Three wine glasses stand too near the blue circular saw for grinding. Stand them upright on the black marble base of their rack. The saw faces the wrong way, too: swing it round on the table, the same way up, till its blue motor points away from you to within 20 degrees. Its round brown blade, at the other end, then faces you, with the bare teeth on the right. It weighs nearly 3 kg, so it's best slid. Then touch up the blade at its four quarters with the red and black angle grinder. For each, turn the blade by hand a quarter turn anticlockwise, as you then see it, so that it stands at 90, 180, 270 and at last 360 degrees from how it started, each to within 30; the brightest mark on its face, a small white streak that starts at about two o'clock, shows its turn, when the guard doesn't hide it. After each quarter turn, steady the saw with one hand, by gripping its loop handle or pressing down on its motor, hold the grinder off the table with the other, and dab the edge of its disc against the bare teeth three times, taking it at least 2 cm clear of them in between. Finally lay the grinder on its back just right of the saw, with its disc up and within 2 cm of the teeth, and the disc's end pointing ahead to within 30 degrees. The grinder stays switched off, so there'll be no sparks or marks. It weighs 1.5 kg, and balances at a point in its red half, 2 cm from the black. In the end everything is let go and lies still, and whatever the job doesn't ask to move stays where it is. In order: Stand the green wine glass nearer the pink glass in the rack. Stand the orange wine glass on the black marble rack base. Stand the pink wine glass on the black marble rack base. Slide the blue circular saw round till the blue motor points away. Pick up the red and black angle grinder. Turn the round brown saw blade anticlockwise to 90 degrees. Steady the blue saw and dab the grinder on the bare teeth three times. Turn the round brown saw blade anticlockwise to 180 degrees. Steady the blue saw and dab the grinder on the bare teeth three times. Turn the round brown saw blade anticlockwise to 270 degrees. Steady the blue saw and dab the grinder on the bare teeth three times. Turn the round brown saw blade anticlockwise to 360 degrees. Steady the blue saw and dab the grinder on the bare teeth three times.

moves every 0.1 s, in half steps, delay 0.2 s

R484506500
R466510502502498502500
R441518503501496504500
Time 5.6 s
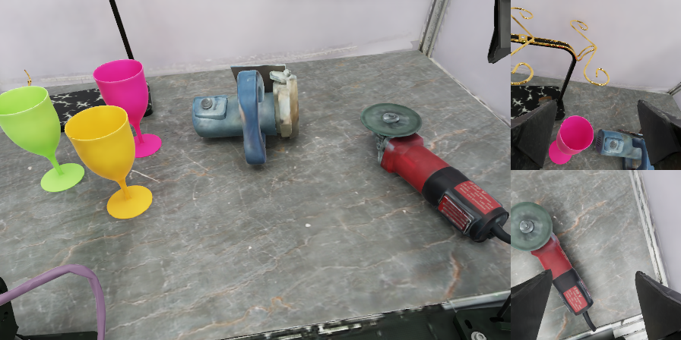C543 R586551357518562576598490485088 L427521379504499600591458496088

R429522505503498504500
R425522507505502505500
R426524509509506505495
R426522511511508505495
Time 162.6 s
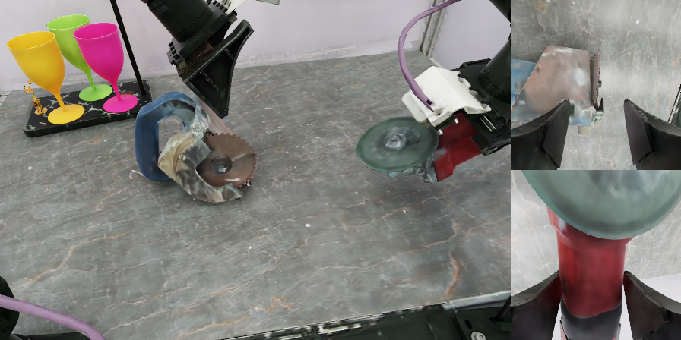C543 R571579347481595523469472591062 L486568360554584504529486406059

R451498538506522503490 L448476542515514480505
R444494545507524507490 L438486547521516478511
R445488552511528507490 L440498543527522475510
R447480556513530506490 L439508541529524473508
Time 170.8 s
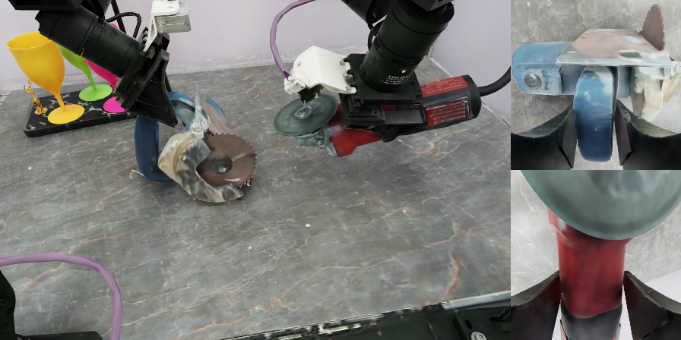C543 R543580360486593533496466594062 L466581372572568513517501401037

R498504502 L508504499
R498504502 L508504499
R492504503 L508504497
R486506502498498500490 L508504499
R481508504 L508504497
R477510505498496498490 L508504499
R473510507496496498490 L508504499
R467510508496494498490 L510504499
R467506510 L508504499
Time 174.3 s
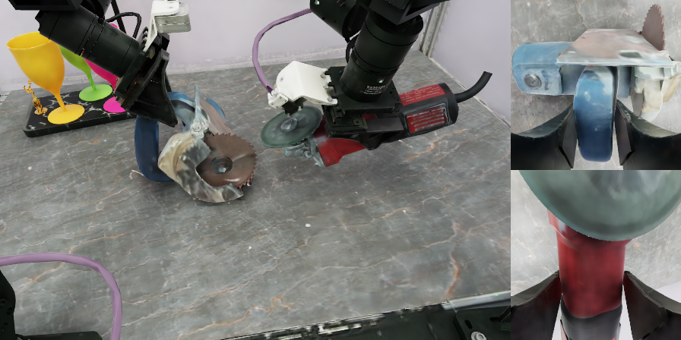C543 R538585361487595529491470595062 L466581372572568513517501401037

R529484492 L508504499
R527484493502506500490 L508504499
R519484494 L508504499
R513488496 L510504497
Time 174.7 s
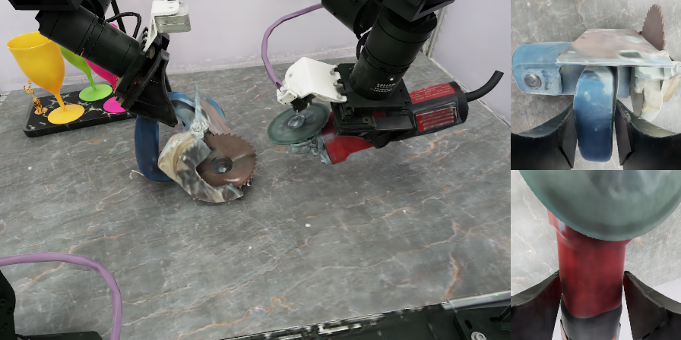C543 R541584360487594530493469595062 L466581372572568513517501401037

R511492495 L510504499
R511494495 L508504499
R511494495 L508504499
R511494495 L510504499
R508494497 L508504499
R506494497 L508504499
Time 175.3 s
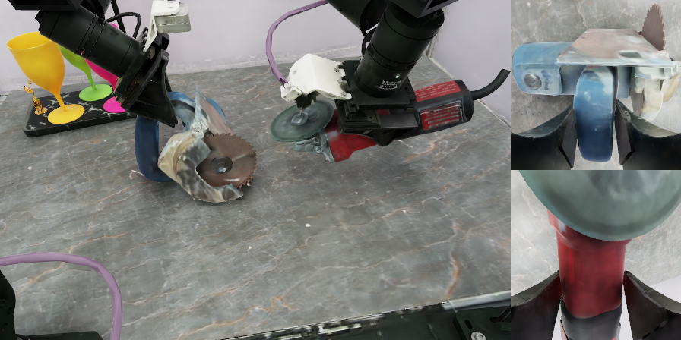C543 R542583360486594531494468595062 L466581372572568513517501401037

R504498499 L508504497
L508504499
L508504499
L508504497
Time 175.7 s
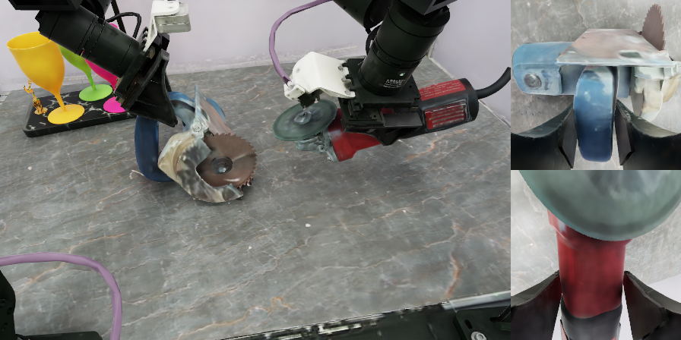C543 R543582359487594531494468595062 L466581372572568513517501401037

L510504499
R494500503 L510504499
R487500504500500500490 L508504499
R483502506 L508504499
R477502507500496500490 L508504497
R473502509 L510504499
R469502510 L508504499
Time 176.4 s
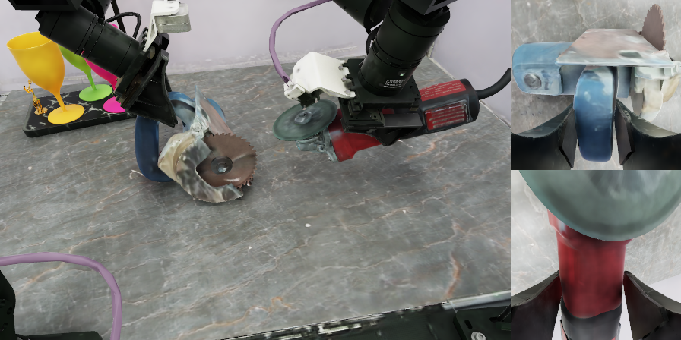C543 R543582359487594531495468595062 L466581372572568513517501401037

R462502511500494498490 L508504499
R460504513500494498490 L510504497
R458500517 L508504499
R457496521502496500490 L508504499
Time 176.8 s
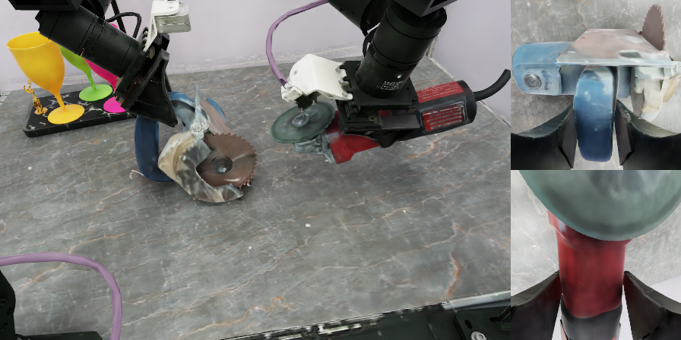C543 R542583359487594530494469595062 L466581372572568513517501401037

R461490523 L510504499
R463492522504496500490 L510504497
R463498520502496500490 L508504499
R466500518 L508504499
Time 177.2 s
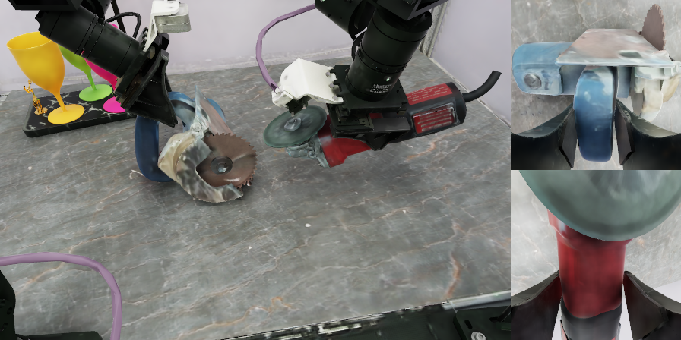C543 R539584359487595528492470595062 L466581372572568513517501401037

R464502518500494498490 L508504499
R461502519 L508504497
R463498520 L508504499
R462500517502494498490 L508504499
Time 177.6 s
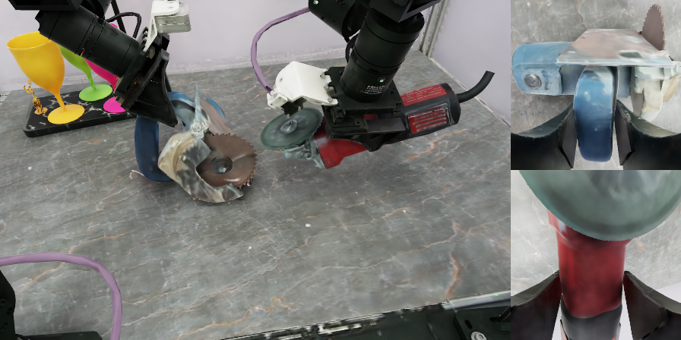C543 R538585359487595527490471595062 L466581372572568513517501401037

R462500517502494498490 L508504499
R464500518 L508504499
R464502518502494498490 L508504497
R460502517500494498490 L510504497
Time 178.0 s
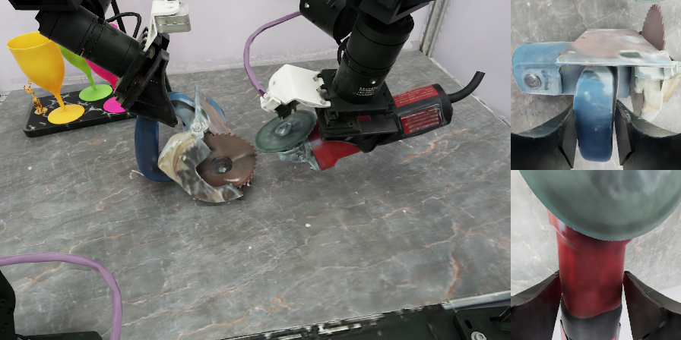C543 R536586359488596526489472595062 L466581372572568513517501401037

R460502515500494500490 L510504499
R500500500500500500490 L508504499
R500500500500500500490 L508504499
L508504497
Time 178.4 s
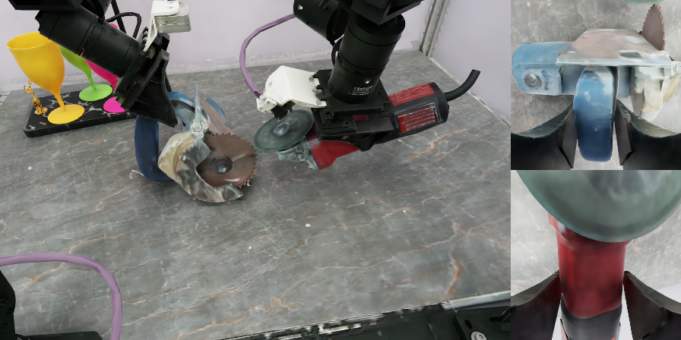C543 R535586361490596526488473595062 L466581372572568513517501401037

R496500498 L510504499
R509492495502502502490 L508504499
R519486494 L508504499
R527482493503504504490 L510504499
R527482493503504504490 L510504497
R525484493502504502490 L508504499
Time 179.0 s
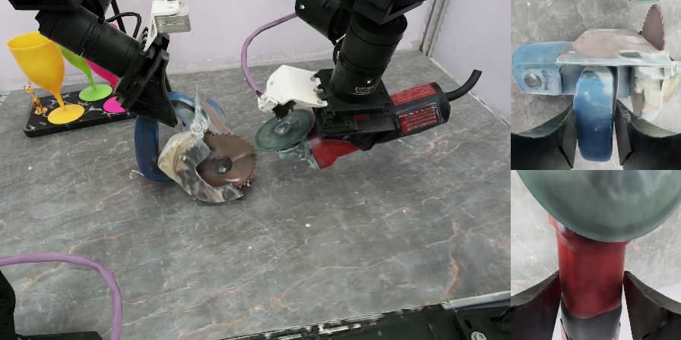C543 R536585361489596527489472595062 L466581372572568513517501401037

R517490492 L508504499
R515494492500500500490 L510504499
R517494490500500502490 L510504499
R519492490500502502490 L508504497
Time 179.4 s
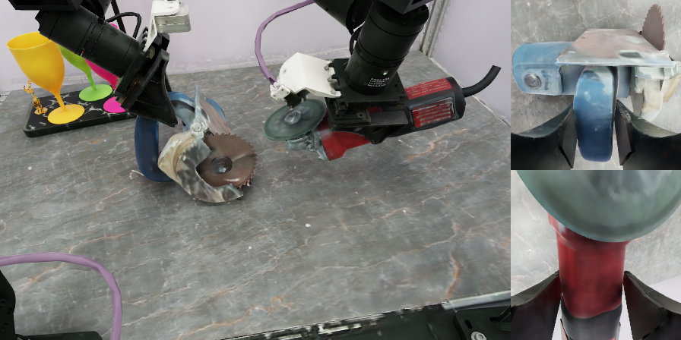C543 R539583361488595530493469595062 L466581372572568513517501401037

R517490492 L508504499
R509494495 L510504497
R503500494 L510504497
R499502494 L510504499
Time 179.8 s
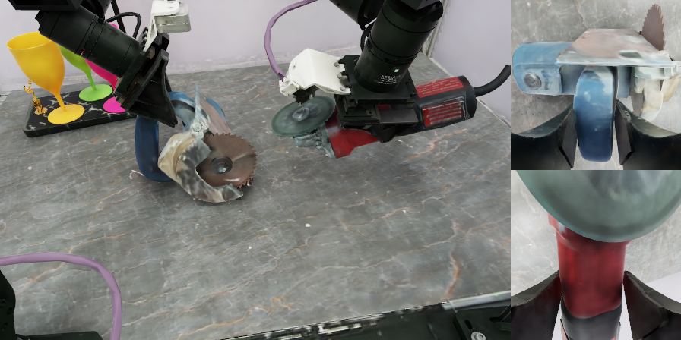C543 R543581360488594531496468595062 L466581372572568513517501401037

R499504494 L508504499
R499504496 L508504499
R499502496 L508504499
R499502496 L510504499
R499502496 L508504497
L508504497
L508504497
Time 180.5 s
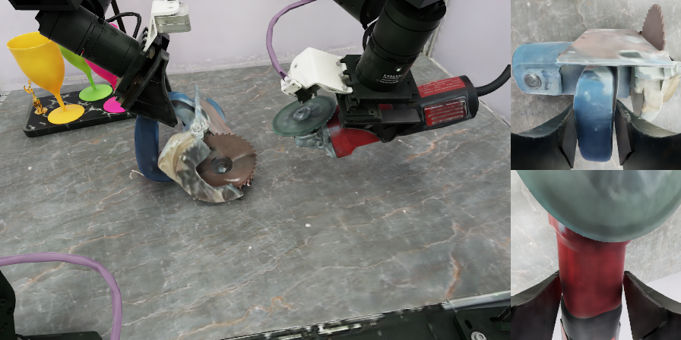C543 R543581360488594531496469595062 L466581372572568513517501401037

L508504499
L508504499
L510504499
R494500501 L508504497
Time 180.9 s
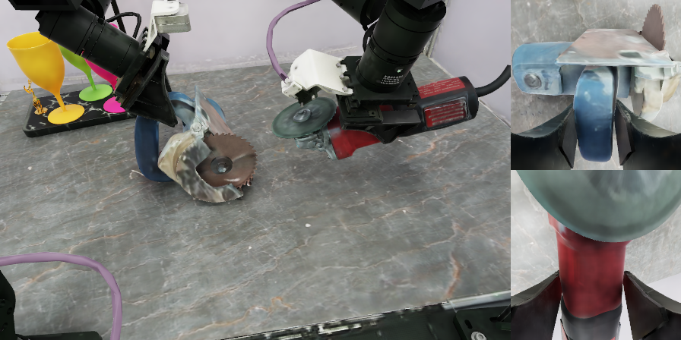C543 R543581360488595530495469595062 L466581372572568513517501401037

R488502502498498500490 L508504497
R484504502 L510504499
R479504503496498500490 L508504499
R475506505496498498490 L508504497
R469508506494496497490 L508504499
R465508510494496497490 L508504499
R462508513494498499490 L510504499
R462502515494498499490 L510504499
R462498515 L508504499
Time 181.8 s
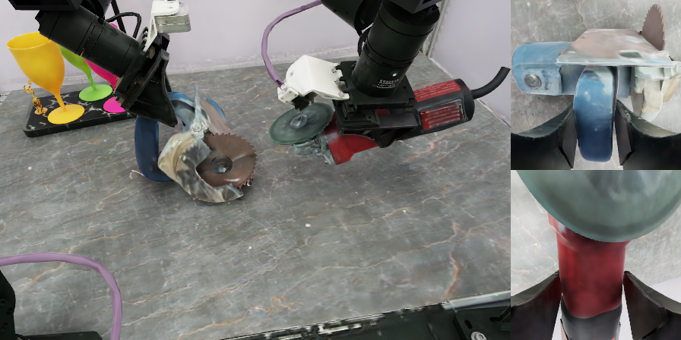C543 R541583359489596527492472596062 L466581372572568513517501401037

R464500516 L508504499
R464504512496498500490 L510504499
R469506510 L510504497
R469508510 L510504497
